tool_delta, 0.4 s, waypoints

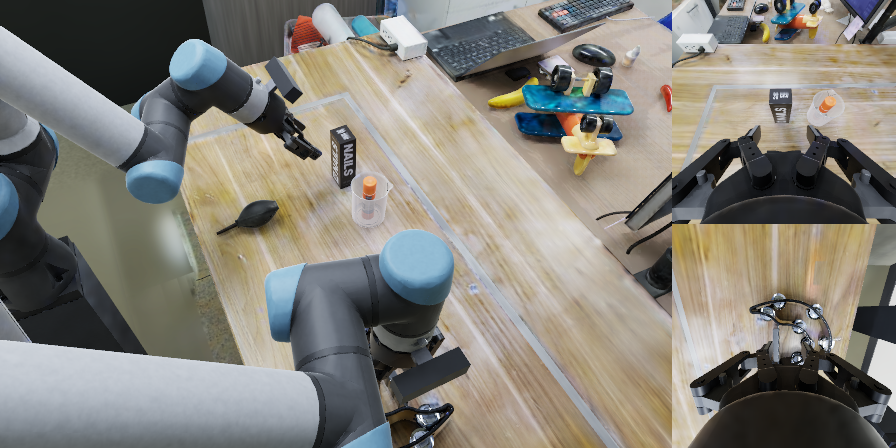R 78 737 298, -2 100 -1, -90 -2 -43, 47. L -57 711 756, 55 79 26, 42 0 -91, 72. Camera 866, 0 79 61, 100 0 0

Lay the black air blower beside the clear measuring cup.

R561548438501500500501 L396527435498437505505
